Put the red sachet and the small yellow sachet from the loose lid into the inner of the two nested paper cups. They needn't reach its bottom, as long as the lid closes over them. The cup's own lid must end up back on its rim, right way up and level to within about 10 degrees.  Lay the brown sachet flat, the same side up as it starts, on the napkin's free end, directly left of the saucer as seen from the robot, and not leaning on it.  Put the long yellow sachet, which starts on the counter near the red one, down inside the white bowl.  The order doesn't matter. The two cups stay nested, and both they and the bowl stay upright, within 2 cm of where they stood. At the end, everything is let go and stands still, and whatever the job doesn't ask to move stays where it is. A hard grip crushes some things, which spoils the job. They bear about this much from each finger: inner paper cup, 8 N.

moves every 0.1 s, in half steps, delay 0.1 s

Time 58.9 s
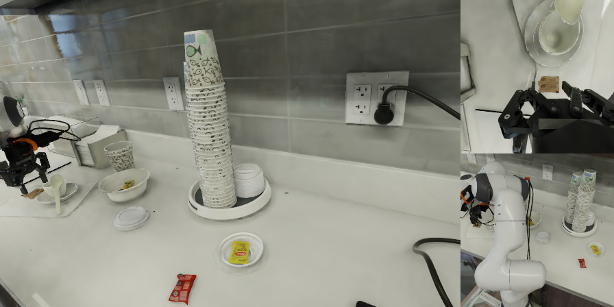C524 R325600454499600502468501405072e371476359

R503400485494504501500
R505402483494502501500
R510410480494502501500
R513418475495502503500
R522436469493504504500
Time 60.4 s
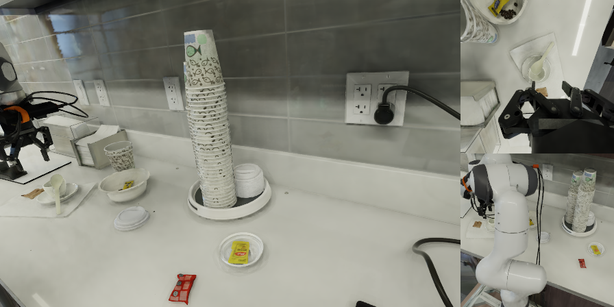C524 R347578437499600498448498414072e376455337

R564504440502524502500
R566504442504524501500
R564504444504522501500
R564502444504522501500
R565502446504522501500
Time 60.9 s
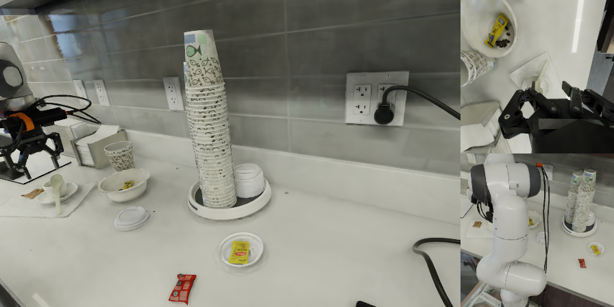C524 R360580425499600498437498422072e376450328

R565502448505522503500
R565502448505520503500
R565502448505520503500
R565502450504518501500
R564502451504516501500
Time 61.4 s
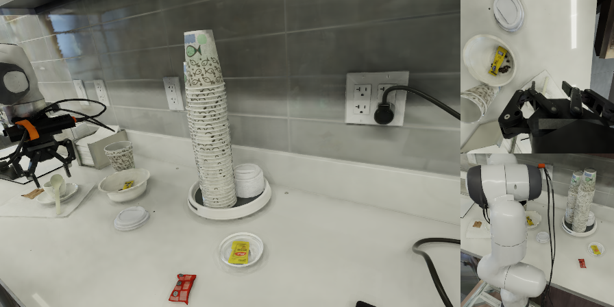C524 R374582414499600498426498433072e375446321

R564502453504516501500
R562502453504516501500
R564502454504516501500
R564502454504516501500
R564502454504516501500
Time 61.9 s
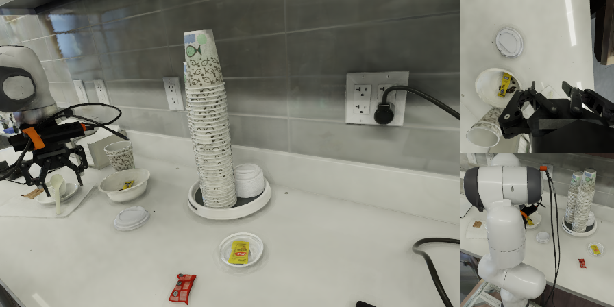C524 R386584405499600498419498442072e374444315

R565502456506516501500
R565504456506516501500
R565504456504516501500
R567504456504516501500
R567504458504516501500
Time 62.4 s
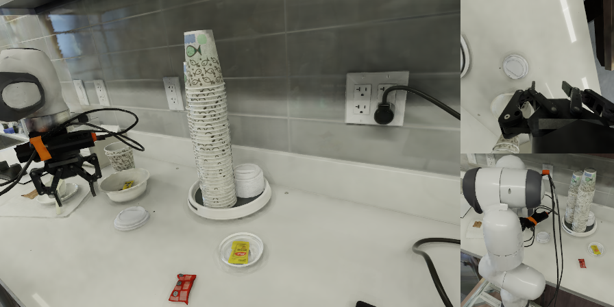C524 R400587393499600499411498455072e374443310

R567504458504514501500
R567504458504514501500
R567504460504514501500
R569504460504516499500
R569504460504516499500
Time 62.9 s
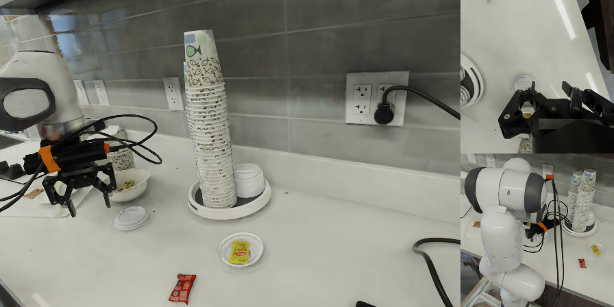C524 R414589382498600499406498466072e376443308

R571506459504516499500
R571506459504514499500
R573506459504514499500
R573506459504514499500
R575508458504514499500
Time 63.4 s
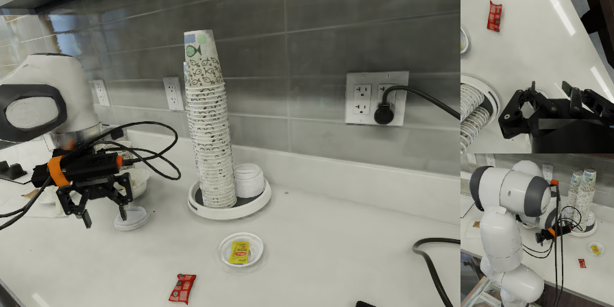C524 R425590373498600500403498478072e378442306

R575508458502514500500
R576510460502516500500
R578514460502516500500
R580516460502514500500
R582520459502514500500
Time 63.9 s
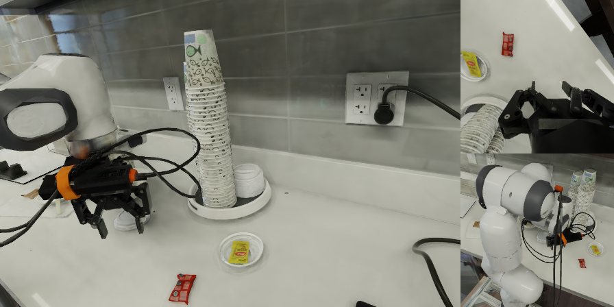C524 R439591361499600501400499493072e381443304

R584522461500514500500
R586522462500514500500
R589522466500514500500
R593522465500512500500
R571520480500506500500
